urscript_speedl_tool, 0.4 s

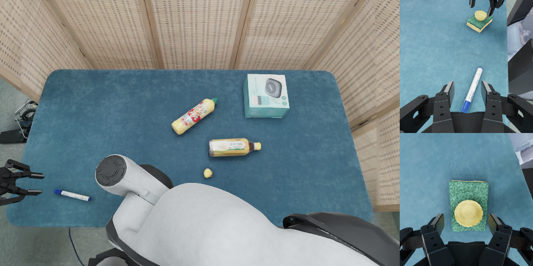R -185 788 89, -1 100 0, -47 -1 -88, 66. L -507 706 93, 64 76 3, 18 -11 -98, 40. Camera 853, 1 93 36, 100 -1 0

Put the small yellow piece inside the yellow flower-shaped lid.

speedl(in_tool([0.153, -0.155, -0.045, 0.02, -0.01, 0.16]), a=5) # right
rq_move(56) # right
speedl(in_tool([0.000, 0.000, 0.000, 0.00, 0.00, 0.00]), a=5) # left
rq_move(136) # left
